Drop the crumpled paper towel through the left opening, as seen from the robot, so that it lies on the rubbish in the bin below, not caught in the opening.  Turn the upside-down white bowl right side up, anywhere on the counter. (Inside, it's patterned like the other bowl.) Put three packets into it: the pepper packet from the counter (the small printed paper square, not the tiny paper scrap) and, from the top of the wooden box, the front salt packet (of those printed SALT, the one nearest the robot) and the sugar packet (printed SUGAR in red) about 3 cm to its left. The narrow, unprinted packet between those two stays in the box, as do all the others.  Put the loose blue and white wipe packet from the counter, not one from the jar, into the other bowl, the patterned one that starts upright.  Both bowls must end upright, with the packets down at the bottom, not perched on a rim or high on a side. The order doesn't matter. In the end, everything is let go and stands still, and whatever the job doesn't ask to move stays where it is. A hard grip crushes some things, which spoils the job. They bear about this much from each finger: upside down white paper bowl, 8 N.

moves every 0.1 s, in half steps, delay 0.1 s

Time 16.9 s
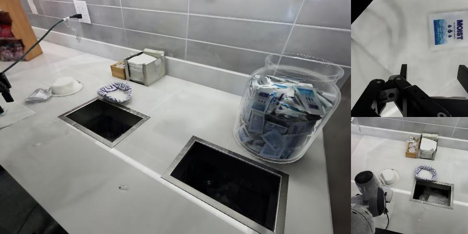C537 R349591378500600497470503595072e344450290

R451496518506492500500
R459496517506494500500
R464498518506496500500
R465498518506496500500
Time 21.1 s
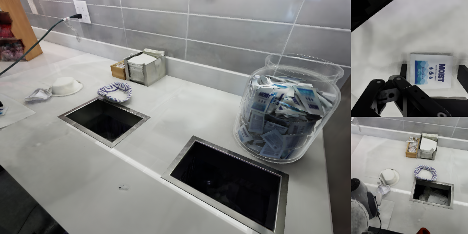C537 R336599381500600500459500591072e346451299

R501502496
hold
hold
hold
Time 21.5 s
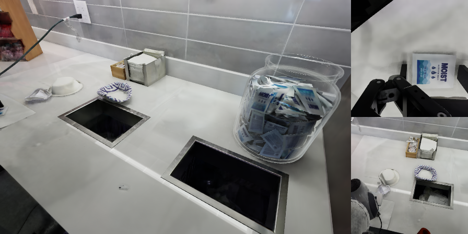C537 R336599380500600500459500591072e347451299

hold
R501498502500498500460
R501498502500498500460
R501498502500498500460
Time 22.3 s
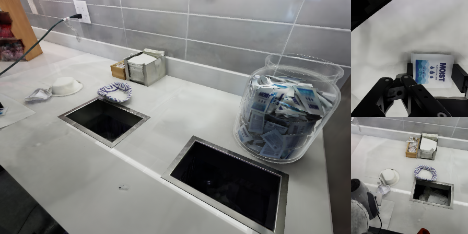C537 R336599381500600501459500591057e346451299

hold
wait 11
R504472499
R509444502500498500490
R534432511502496499490
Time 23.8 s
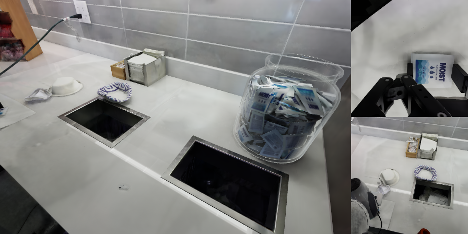C537 R336599380500600499459501591057e346451298

R556422524506494498490
R573422532508494498490
R556438528508496500490
R558448530506496500490
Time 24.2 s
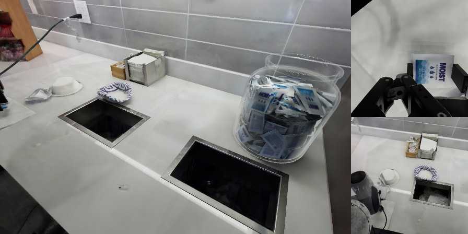C537 R345592382500600497456502590057e346450294

R561456533506494500490
R573458538506492500490
R559462533506494498490
R564466536506494498490
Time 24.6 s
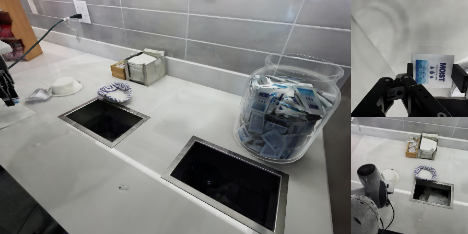C537 R355588384499600498453501588057e347450293

R566470538505492496490
R580472542503492497490
R563478539503494497490
R567478542504492499490
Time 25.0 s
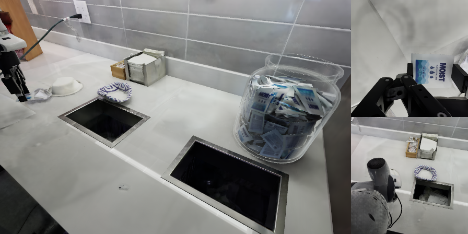C537 R366585387499600499451501587057e349450294

R570480545503492497490
R582476548503490497490
R564478543503492497490
R566478544503492497490
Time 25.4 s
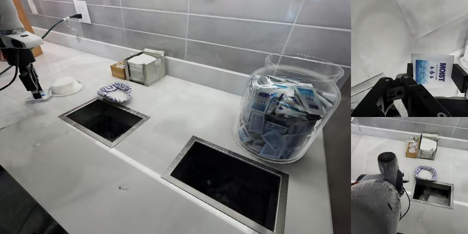C537 R377584390499600499448500586057e352451297

R571478547503492497490
R582476550503490497490
R566478544503492497490
R570478545503492497490
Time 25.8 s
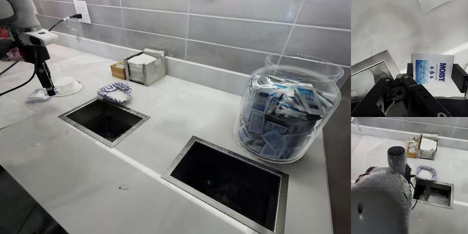C537 R387583394499600499446500584057e357451301

R573478546503492497490
R582474550503490497490
R566476544503492495490
R569478547503492495490
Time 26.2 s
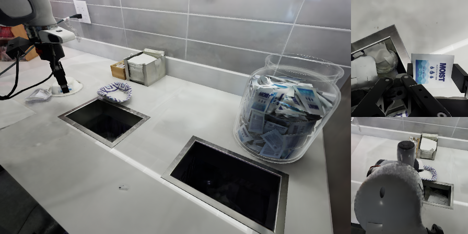C537 R399581397498600499443500582057e361453304

R572478549503492495490
R583476552503490497490
R567478546503492497490
R572480549503492497490
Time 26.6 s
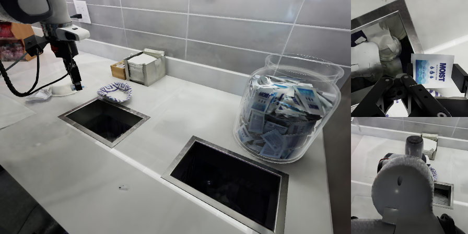C537 R409580401498600499441500580057e366455308

R574482550503492495490
R584482556503490495490
R567482548503492495490
R572486551503492495490
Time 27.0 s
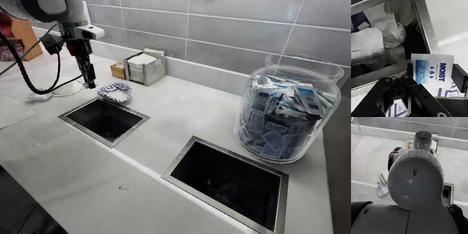C537 R420580404498600499438500578057e371457312

R576488552503492495490
R584488556503490495490
R577510553503490495490
R563528549503492495490
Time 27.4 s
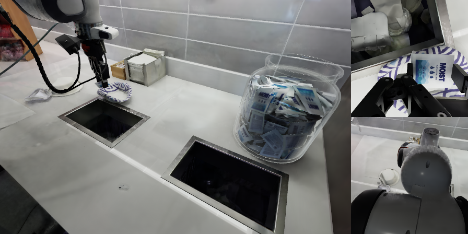C537 R431581407498600499436500576057e376461316

R541528543501494496490
R521530540503494495490
R513524538505496495490
R508518537507496494490
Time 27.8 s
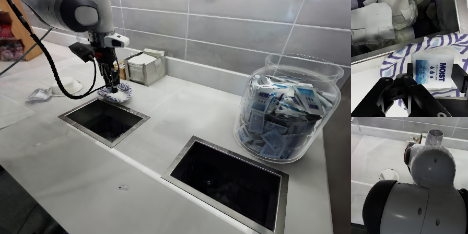C537 R437588408497600497434500575057e382466321

R508508537506496492490
R508504535508496492490
R508500535508496492490
R508498535508496492490
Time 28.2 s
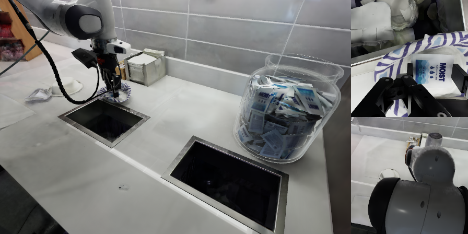C537 R437593409496600497433500575057e384468323

R507498533508498492490
R507500533508498492490
R507500533508498492490
R507496533508498492490
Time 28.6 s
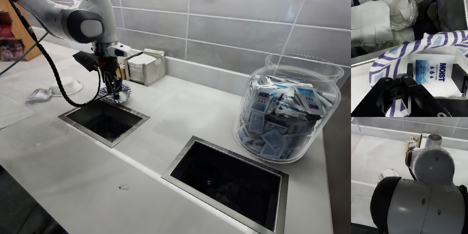C537 R437596409496600497433500574057e385469324

R507490533508498492490
R507484531508498490490
R507482531508498490514
R507480531508498492511
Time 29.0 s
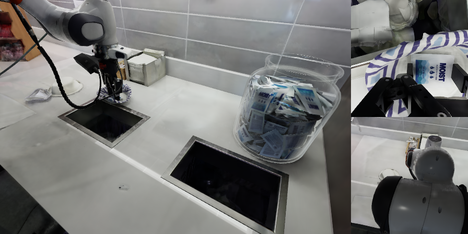C537 R437597409496600497433500574057e385470325

R501482527506498492511
R499486519503500495506
R496490509
R499494502
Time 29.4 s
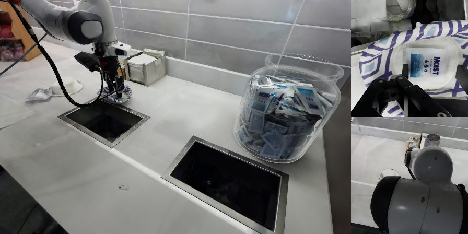C537 R438596413499600500432500573068e385470325

R501496496
R502498493
R500498494
R499498496
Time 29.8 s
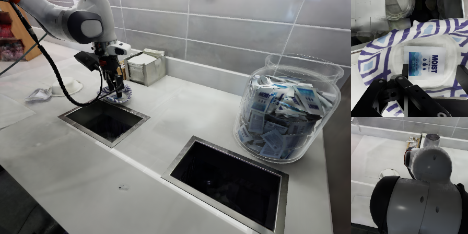C537 R438595413500600500432500574068e384470325

R497498497
R495498497
R497498497
R497498497
R497498497
R497500497
R496500495
R497500497
R497500497
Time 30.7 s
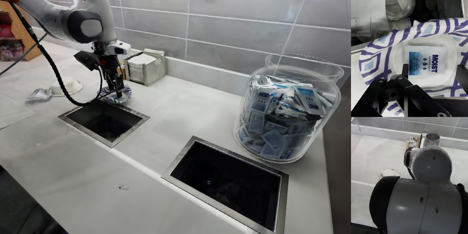C537 R438595413500600500432500574068e384470325

hold
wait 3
R500468500500492500500
R500436500500486500500
R487408504500470500507
